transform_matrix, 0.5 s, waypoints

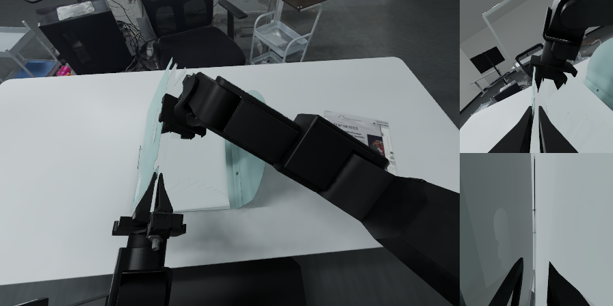R 509 172 147, 7 63 -78, 5 -78 -63, 24. L 358 154 212, 100 2 5, 4 -89 -46, 7. Base. Camera 217 26 547, 50 0 -86, 0 -100 0
right matrix: 0.996 0.049 0.069 0.509 -0.005 -0.778 0.628 0.172 0.085 -0.626 -0.775 0.147; gripper: 0.024
left matrix: -0.037 0.044 0.998 0.358 -0.462 -0.886 0.022 0.154 0.886 -0.461 0.053 0.212; gripper: 0.007
base: 0.000 0.000 0.000

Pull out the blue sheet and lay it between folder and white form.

right matrix: 0.997 0.044 0.061 0.506 -0.004 -0.779 0.627 0.176 0.075 -0.626 -0.776 0.142; gripper: 0.000
left matrix: -0.038 0.043 0.998 0.359 -0.463 -0.886 0.021 0.154 0.886 -0.461 0.053 0.212; gripper: 0.003
